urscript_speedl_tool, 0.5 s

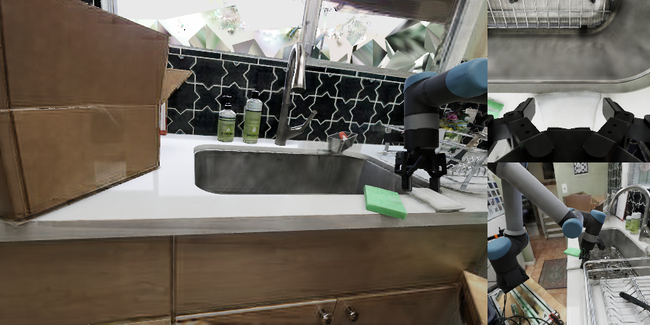R 497 222 570, 7 93 -36, 98 0 20, 83. Camera 241, 3 33 95, 99 -10 0

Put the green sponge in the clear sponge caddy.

speedl(in_tool([-0.006, -0.080, -0.092, 0.17, -0.04, 0.38]), a=5)
rq_move(0)
